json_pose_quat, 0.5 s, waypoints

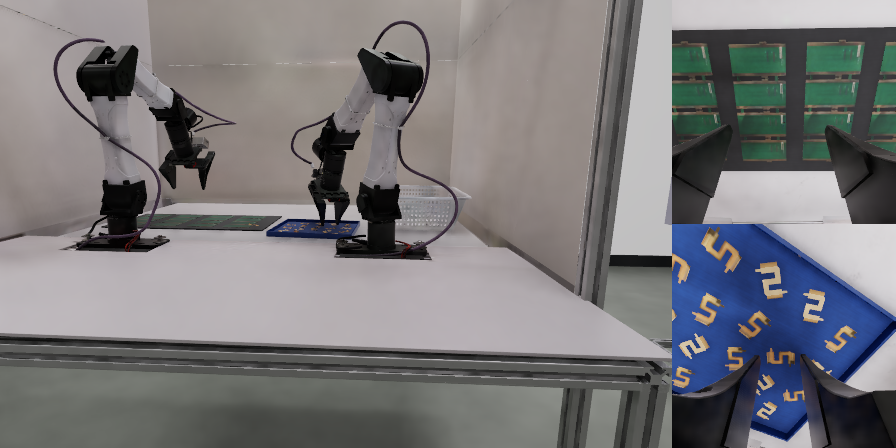R 224 -164 30, 38 19 -91, 44 -90 0, 38. L 334 289 118, 52 -1 -86, -2 -100 0, 94. Camera -890 -273 226, 98 8 -18, 8 -100 0
{"right": {"position": [0.224, -0.164, 0.030], "rotation": [0.050, -0.952, -0.219, -0.210], "gripper": 0.038}, "left": {"position": [0.334, 0.289, 0.118], "rotation": [0.001, 0.963, -0.010, 0.268], "gripper": 0.094}}

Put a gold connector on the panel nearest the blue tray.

{"right": {"position": [0.221, -0.166, 0.023], "rotation": [0.046, -0.954, -0.219, -0.198]}, "left": {"gripper": 0.095}}
